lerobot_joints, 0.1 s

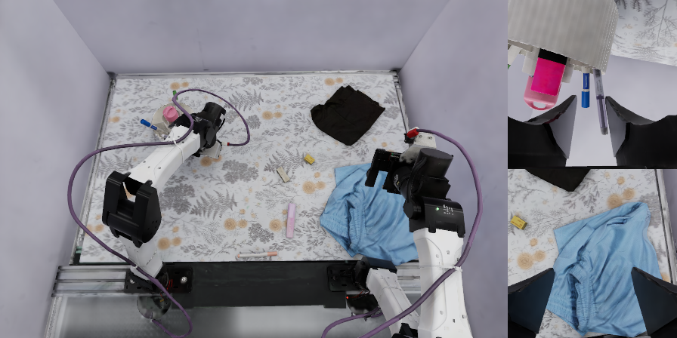R joints -11 55 54 -43 -1 0, 263 -351 189, 71 -12 -69, -17 -98 -1, 93. L joints -24 114 91 -57 -42 83, 426 270 133, 39 55 -73, -92 30 -26, 36. Camera 4 9 896, 37 0 -93, -1 -100 -1
{"right_j1.pos": -10.5, "right_j2.pos": 55.1, "right_j3.pos": 53.9, "right_j4.pos": -42.6, "right_j5.pos": -0.9, "right_j6.pos": 0.1, "right_grip.pos": 100, "left_j1.pos": -24.0, "left_j2.pos": 114.2, "left_j3.pos": 91.0, "left_j4.pos": -56.6, "left_j5.pos": -41.7, "left_j6.pos": 82.6, "left_grip.pos": 39}

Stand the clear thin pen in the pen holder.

{"right_j1.pos": -10.5, "right_j2.pos": 55.1, "right_j3.pos": 53.9, "right_j4.pos": -42.6, "right_j5.pos": -0.9, "right_j6.pos": 0.1, "right_grip.pos": 100, "left_j1.pos": -25.0, "left_j2.pos": 113.4, "left_j3.pos": 92.6, "left_j4.pos": -59.9, "left_j5.pos": -41.9, "left_j6.pos": 81.2, "left_grip.pos": 39}
